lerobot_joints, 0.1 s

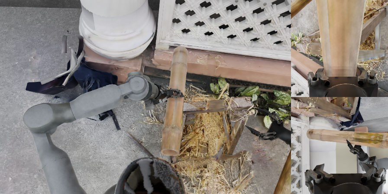R joints -118 20 92 87 -105 1 76, 398 -426 658, 56 82 -10, -82 57 0, 96. L joints 145 60 -118 -94 9 -15 47, 528 -133 560, 25 -63 -74, 2 77 -64, 76. Camera 11 16 1551, 47 0 -89, 2 -100 1
{"right_j1.pos": -117.5, "right_j2.pos": 20.5, "right_j3.pos": 91.6, "right_j4.pos": 87.0, "right_j5.pos": -104.5, "right_j6.pos": 0.7, "right_j7.pos": 75.9, "right_grip.pos": 99, "left_j1.pos": 145.0, "left_j2.pos": 60.4, "left_j3.pos": -118.2, "left_j4.pos": -94.2, "left_j5.pos": 9.2, "left_j6.pos": -15.5, "left_j7.pos": 47.1, "left_grip.pos": 79}

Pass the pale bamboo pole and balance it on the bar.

{"right_j1.pos": -117.7, "right_j2.pos": 20.5, "right_j3.pos": 91.6, "right_j4.pos": 87.1, "right_j5.pos": -104.5, "right_j6.pos": 0.6, "right_j7.pos": 75.9, "right_grip.pos": 100, "left_j1.pos": 141.5, "left_j2.pos": 72.2, "left_j3.pos": -116.3, "left_j4.pos": -93.2, "left_j5.pos": 13.3, "left_j6.pos": -5.0, "left_j7.pos": 52.7, "left_grip.pos": 36}
